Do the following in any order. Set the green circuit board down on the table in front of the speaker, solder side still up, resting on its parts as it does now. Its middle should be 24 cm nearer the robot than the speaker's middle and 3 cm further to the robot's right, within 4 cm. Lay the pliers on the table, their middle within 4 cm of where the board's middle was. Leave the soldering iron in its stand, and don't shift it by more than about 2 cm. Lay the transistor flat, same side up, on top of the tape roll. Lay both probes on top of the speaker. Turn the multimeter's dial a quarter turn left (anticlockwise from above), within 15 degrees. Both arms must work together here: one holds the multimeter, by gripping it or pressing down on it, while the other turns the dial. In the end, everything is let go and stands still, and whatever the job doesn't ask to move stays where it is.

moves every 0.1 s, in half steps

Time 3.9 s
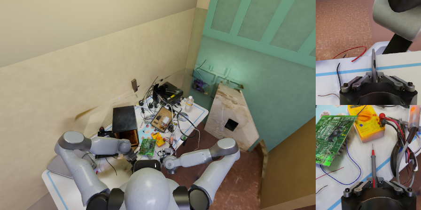C546 R518792374491587548599501517010e608690343 L478791335543578454426501432011e385670339

R500500500500500500490 L501502496500500500490
hold
hold
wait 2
R502460488 L515492480
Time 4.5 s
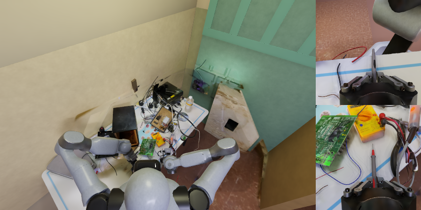C546 R519791373492587548599500516010e608689343 L479791334543578454427501432011e385670339

R503422476 L532484462
R478390501506490503490 L526442471
R458380526506482503490 L515402494498498498490
R443382559508476503490 L496388546502482498490
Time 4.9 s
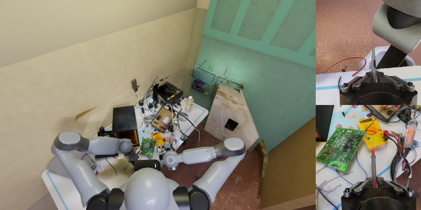C546 R516774372489587547597500522010e610681340 L482782330543577453427499431011e384666336

R435392578510474503490 L480394574502470498490
R434398584510476503490 L473400595504462499490
R434398584509474505490 L470404603504460499490
R430398581509472505490 L468402603504462499490
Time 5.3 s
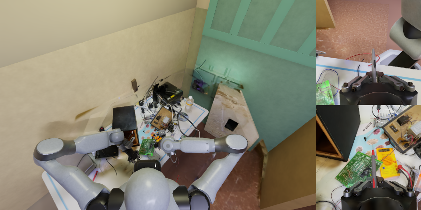C546 R500751389475584548590501544010e606671341 L476760347554577467449499414011e374659320

R430400579509474505490 L468402603504462499490
R427402577507472505490 L468402603504462499490
R425404576507470505490 L464402602502462498490
R421404576509470505490e453450516 L462400600502464498490
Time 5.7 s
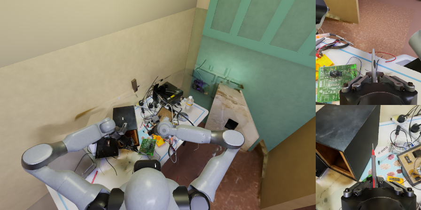C546 R484732403462581545577502563010e599664344 L468742366560578482473498404011e370656311

R419406572509468507490e443416504 L460400599504466499490
R421412572507466505490 L458400597505468497490
R423420576507466505490 L456400597505468497490
R413436577509462505490 L450408602502466498490
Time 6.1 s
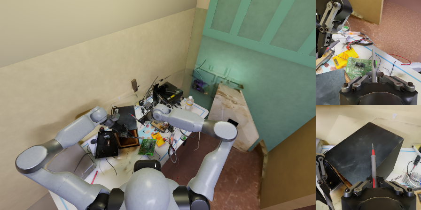C546 R464715415445576535556502583010e584647346 L459724385563578497497499400011e370654308

R405454574507458507490e402478535 L447414604502466498490
R396486562505456509490e397506546 L437450604504472499490
R395510558507458511490 L429480603504476499490
R430540539503472506490 L445520573500484500490
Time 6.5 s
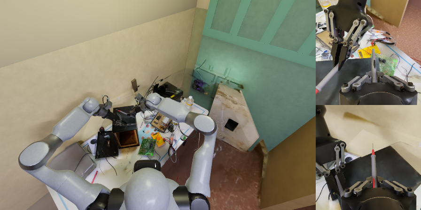C546 R443713425432571519526500596010e565648354 L447717405563577510516500401011e372652311

R468554526501488504490 L468544542500490500490e505508519
R492548513e480512511 L490544517
R498544502e485502504 L497534504
R502538500 L504514499500502498518
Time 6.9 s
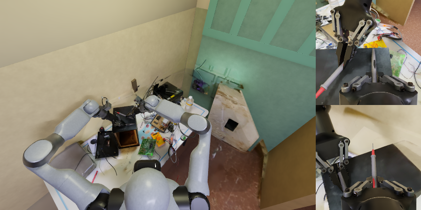C546 R440721428430569517523500597010e560651357 L444725409562578512519500402012e373654313

R502538500 L503502496500502498518
R502528498498500498518 L502496498500500498515
R505520497496500497518 L502496500500500498505
R503510496498500498515
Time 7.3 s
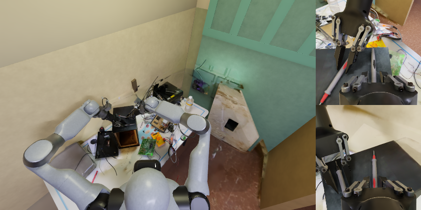C546 R440725428430570516523500597025e560653358 L444725408562577512518500402028e372654313

R502504498500500498505
R502504498
R502504500
hold
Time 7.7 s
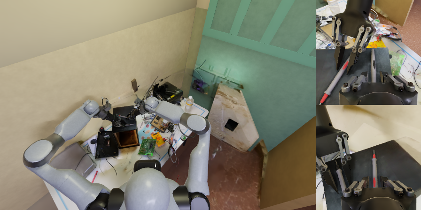C546 R440725427430570516523500597027e560652358 L444725408562577512518500402028e372654313

hold
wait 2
R509466495 L494470499
R517432492 L488440496
R548436462500502502500 L473440474504494501500
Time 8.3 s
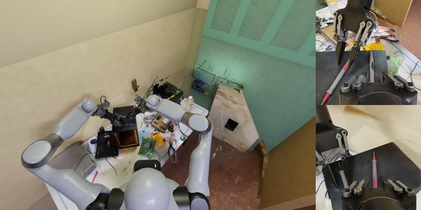C546 R444718426431570517523500597027e563649355 L443718407563577512519500402028e371654310

R574468432500504500500 L461462446504490499500
R590502405498504498500 L451490415501480496500
R588516393498502498500e593456426 L451504402501470494500
R584534388497506495500e581458422 L457520399505462491500
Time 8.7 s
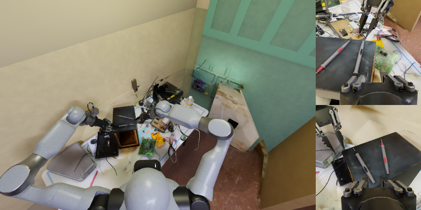C546 R461717410432571520528500596027e582642343 L431717391561575525538500407028e360664288

R580544388497508492500 L461536404506462489500
R543530425 L488522438505478491500
R529542425497508495500 L494526453507474493500e520434384
R535562410497516494500e524480459 L483542447507464493500e549358353
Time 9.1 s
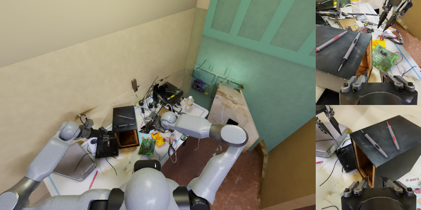C546 R471724397436573523534500594027e592639334 L429720382562571534548500412028e356678272

R524588384493516491500e506476471 L464544451503464494500e546382369
R511598390493518489500 L461534462501468492500e538424398
R492608400493520489500 L473518476501482496500e526454443
R476614410491520489500 L491508489
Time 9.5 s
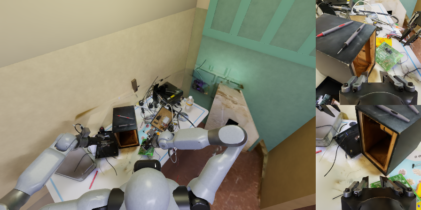C546 R474742377445578530549500587027e589636333 L425726376558569544561500421028e362662256

R458618422491518489500
R447614434491518489500
R438614441491518491500 Le512466502
R430612450491520493500e379612598 Le516460502
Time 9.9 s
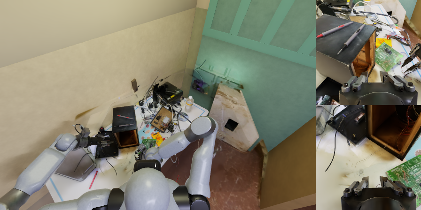C546 R463769364459584534563500578027e560644352 L425725376558568545561500421028e363659255

R437600459493518493500e410630584 L496504497
R441584462490516497500
R465544479494508499500
R484512496e492528511 Le508480503
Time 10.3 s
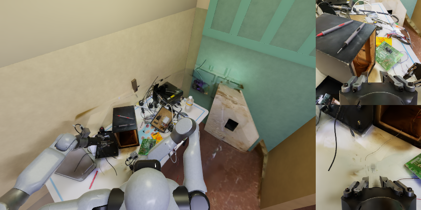C546 R455783358464587534569500572027e546661363 L425726376557569544561500421028e364657255

R495498503e507516505 Le508480503
R496498497
R496496499
hold
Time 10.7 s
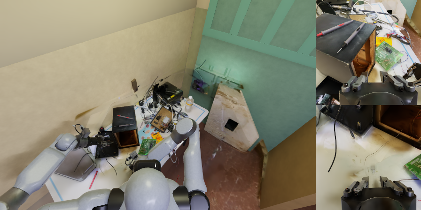C546 R454783358464587534569501572027e547663363 L425726376557569544561500421028e365655256

hold
hold
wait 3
R488518512
R476536525
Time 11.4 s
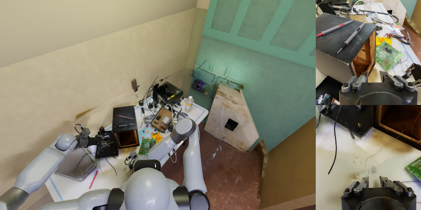C546 R453783359464587534570501572027e546664364 L425726376557569544561501421028e365655256

R478540527e503570521
R482536526e515582520
R484524512
R489514507
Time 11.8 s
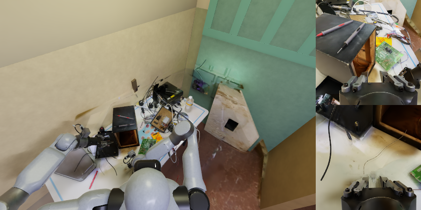C546 R449790363464587534570501572027e547675367 L425726376557569544561501421028e365655256

R493510505e519550507
R493512505e525562508
R494508499498500502472
R498504498500498500472
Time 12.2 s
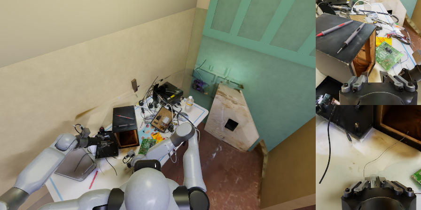C546 R448791365464587534569501572014e550684368 L425726376557569544561501421028e365655256

R501504496500498500482e512526502
R502502498500500500491e512526502
R501502496498502500491
R501502496498500500491
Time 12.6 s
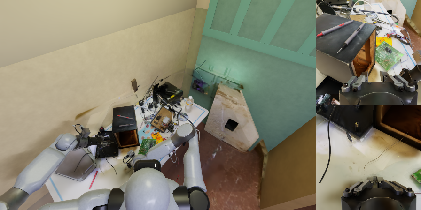C546 R448792365464587534569501572009e551686368 L425726376557569544561501421028e365655256

hold
hold
hold
hold
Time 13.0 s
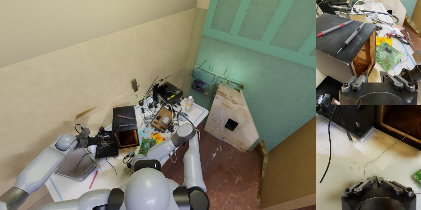C546 R448792364463587534569501572009e552686368 L425726376557569544561501421028e365655256

R504466501
R504430501
R524406519504494503491e566466489
R550410531504490503491e602466480
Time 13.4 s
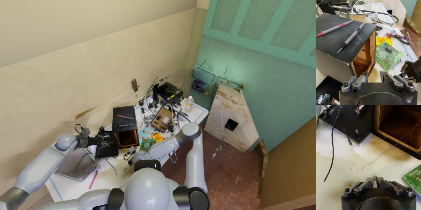C546 R453780366464587532567500574009e561680366 L425726376557569544561501421028e365655256

R583422544502490502491
R595424545500486502491
R608432553502488502491
R607436555502488502491
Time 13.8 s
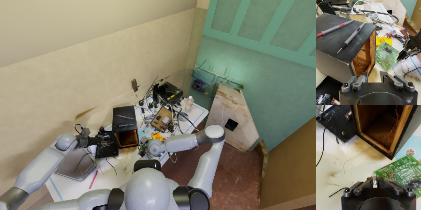C546 R473766375460587528559501581009e589672354 L425726376557569544561501421028e365655256

R612448554502488500491e611448410
R615452558502488500491e598452407
R623464559502490498491
R622472563502492500491
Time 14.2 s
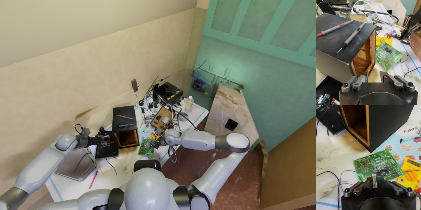C546 R496758386457587524550501586009e608665336 L425726376557569544561501421028e365655256

R623478561500490500491e545456419
R626480566500490500491e538470431
R626480568502492500491
R626480566502492500491
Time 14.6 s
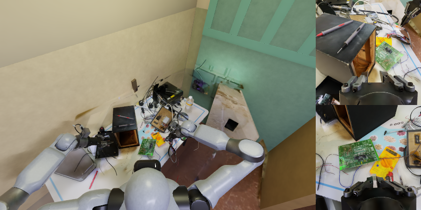C546 R521755397455587519542501591009e616660323 L425726376557569544561501421028e365655256

R624490566502490500491
R626500568502488500491e500482486
R622524563502488500491e491486505
R623542561502488498491
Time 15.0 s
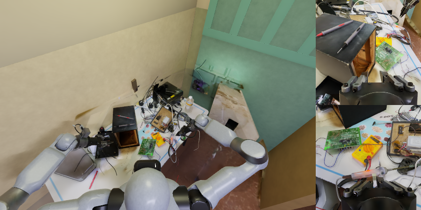C546 R545757408453587515532501595009e617660321 L425726376557569544561501421028e365655256

R612568552500486500491
R604584549500484498491
R589582541498488498491
R576570537500490498491
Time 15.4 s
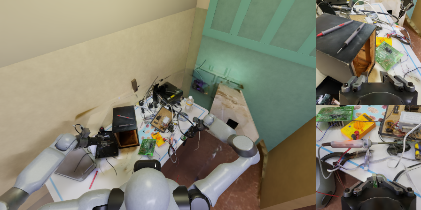C546 R564773417451587510521501598010e614666329 L425726376557569544561501421028e365655256

R543536522500494498491
R515510510
R497494506
R495496503
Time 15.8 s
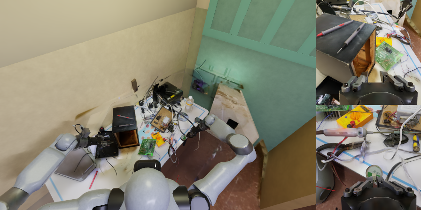C546 R568777418452587509520501598010e613668333 L425726376557569544561501421028e365655256

R495494503
R496494501
R496496501e505506497
R498498502
hold
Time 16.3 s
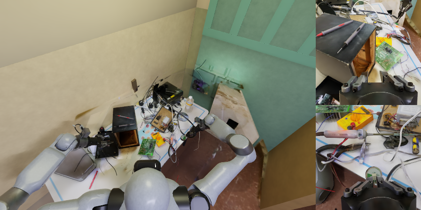C546 R567776419452587509519501598010e613669333 L425726376557569544561501421028e365655256

hold
hold
R487520504
R473542508
R475546505
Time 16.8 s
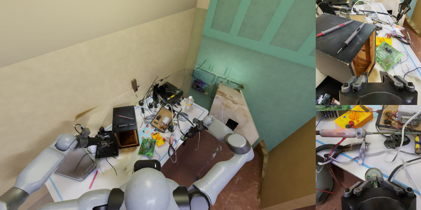C546 R564781419452587509520501598010e612671335 L425726376557569544561501421028e365655256

R488536502
R495518503502500500514
R495504503502500502514
R495496503502500502512
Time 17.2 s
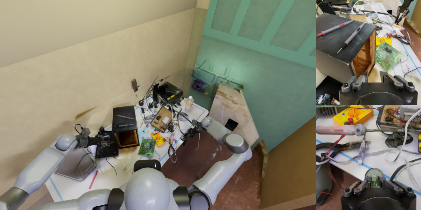C546 R563785420451587509520501598020e611672336 L425726376557569544561501421028e365655256

hold
hold
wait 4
R505468495
R509434491502498498500
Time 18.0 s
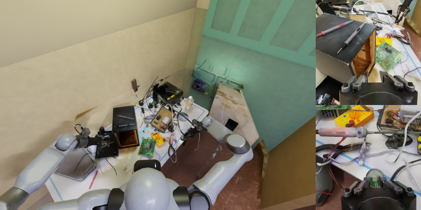C546 R564780419451587509520500598022e614672332 L425726376557569544561501421028e365655256

R498428455520490499507
R484444413536482499507
R461464375544476502505
R443466371550472503500
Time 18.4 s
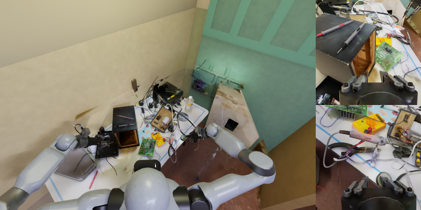C546 R563770404452583528507472596028e627675305 L425726376557569544561501421028e365655256

R428472379554470503500e560656300
R418476396556472504500e520698309
R411478415556472504500
R398484423556470504500
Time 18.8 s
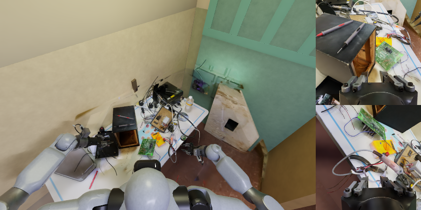C546 R551767387445570546491440579028e632705271 L425726376557569544561501421028e365655256

R398494437556472502500
R394500447554472503500
R384514462552472503500
R378522477552472501500
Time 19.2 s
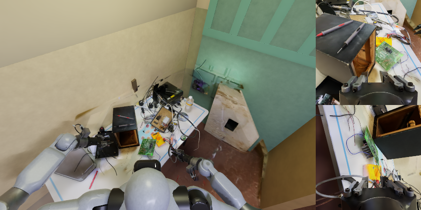C546 R531765379435546561478412543028e627716257 L425726376557569544561501421028e365655256

R370528488550472501500
R374534505548474501500
R403550513530484500500e451616536
R435562517512492502500
